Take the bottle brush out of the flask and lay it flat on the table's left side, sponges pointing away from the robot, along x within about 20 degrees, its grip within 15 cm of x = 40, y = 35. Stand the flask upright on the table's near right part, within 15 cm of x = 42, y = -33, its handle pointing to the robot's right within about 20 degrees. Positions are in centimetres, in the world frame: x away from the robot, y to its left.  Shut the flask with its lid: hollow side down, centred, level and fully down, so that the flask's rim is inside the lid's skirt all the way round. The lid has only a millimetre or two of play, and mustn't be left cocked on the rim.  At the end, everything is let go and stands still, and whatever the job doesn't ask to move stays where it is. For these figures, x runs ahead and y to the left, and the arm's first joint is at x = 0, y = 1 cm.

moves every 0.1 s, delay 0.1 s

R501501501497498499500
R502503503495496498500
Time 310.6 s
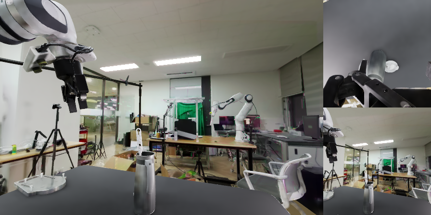C495 R431497360522597509424512564088e399404240

R506507507488491494500
R510509511481486491500
R513512515474482488500
R515514520470480487500
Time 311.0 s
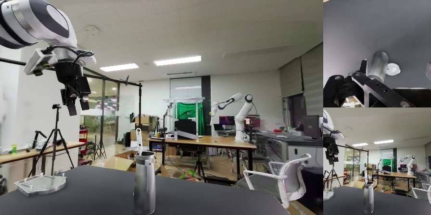C495 R432499361528596501420523555088e401403246

R516516523468479487500
R516517526467479487500
R517517526467479488500
R516516527467479488500
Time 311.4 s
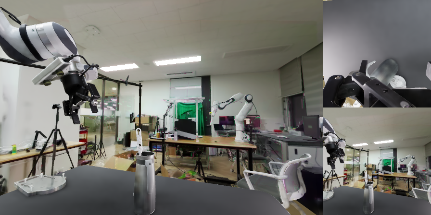C495 R436504365544588481416548527088e407400266

R516515527468480488500
R516515527468480487500
R515515527468479487500
R513515527468479487500
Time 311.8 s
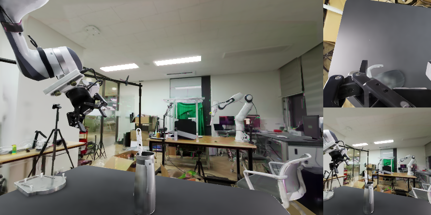C495 R442509371564569466424563487088e417404291

R512515526468479487500
R512514526468479486500
R512514526469479486500
R513513526469479485500
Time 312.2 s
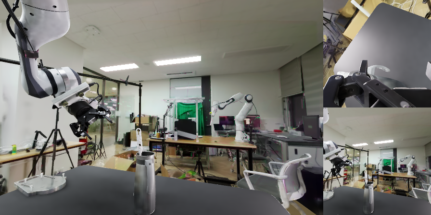C495 R446514377578551463437564455088e422412307

R513513526469480485500
R514512525468480485500
R514512525468480485500
R514511524469479484500
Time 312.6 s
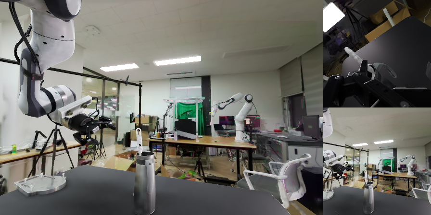C495 R450520384592526472462550422088e421423322

R515510523469479484500
R516509521469479484500
R518508517470480484500
R520506513471480484500
